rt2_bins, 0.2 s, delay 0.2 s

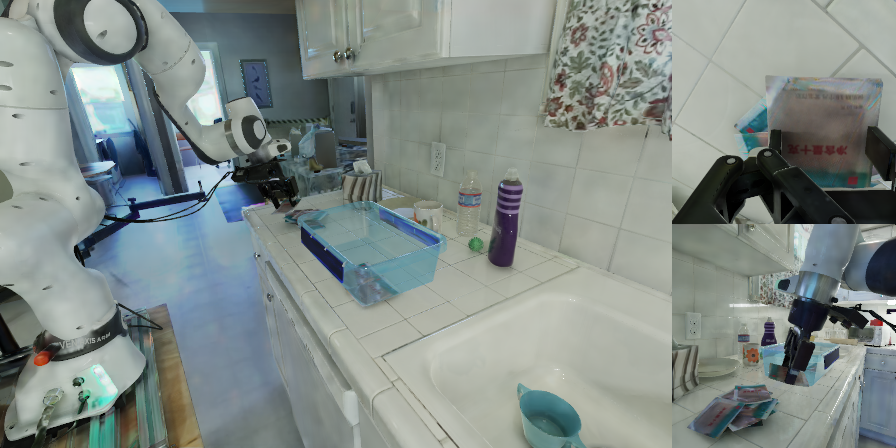R 538 257 96, 28 -1 -96, -50 85 -16, 65. Camera 156 -695 438, 47 79 -38, 84 -53 -7

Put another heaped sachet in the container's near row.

0 130 111 141 131 134 117 97
